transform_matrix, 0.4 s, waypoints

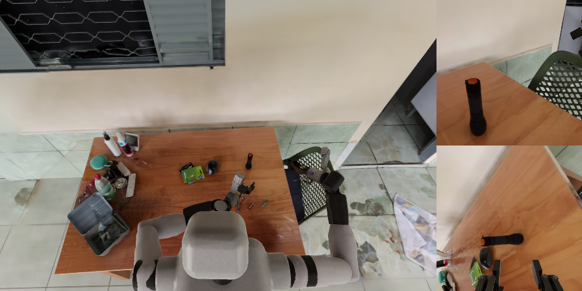R 509 -346 200, 67 47 -58, -29 -55 -78, 39. L 467 -147 95, 72 -57 -38, -61 -79 4, 49. Camera -98 1 1250, 57 0 -82, -2 -100 -2
right matrix: 0.684 -0.292 0.668 0.509 -0.691 -0.553 0.465 -0.346 0.234 -0.780 -0.581 0.200; gripper: 0.039
left matrix: 0.328 -0.608 0.723 0.467 -0.204 -0.793 -0.575 -0.147 0.922 0.042 -0.384 0.095; gripper: 0.049

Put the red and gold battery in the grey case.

right matrix: 0.684 -0.293 0.669 0.508 -0.691 -0.553 0.465 -0.346 0.234 -0.780 -0.581 0.200; gripper: 0.040
left matrix: 0.474 -0.677 0.562 0.308 -0.434 -0.736 -0.520 -0.102 0.766 0.003 -0.643 0.063; gripper: 0.050
